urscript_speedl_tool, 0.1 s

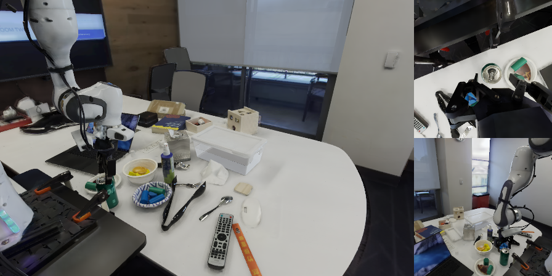R -385 492 691, -19 97 -16, -60 1 80, 88. Camera 614, -1 43 90, 100 2 0

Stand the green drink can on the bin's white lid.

speedl(in_tool([0.005, -0.001, 0.059, 0.00, 0.00, 0.00]), a=5)
rq_move(0)
